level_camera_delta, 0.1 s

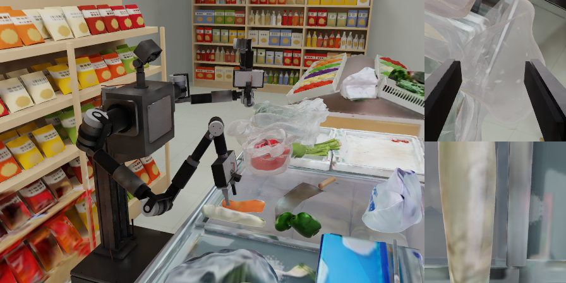R 72 736 1404, 20 98 -7, -33 0 -95, 81. L 180 539 2084, -2 100 2, -100 -2 -4, 33. Base. Camera 877, 0 34 94, 100 0 0

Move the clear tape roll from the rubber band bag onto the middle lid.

R495482482500501499499 L505487479499511501499 B500500498
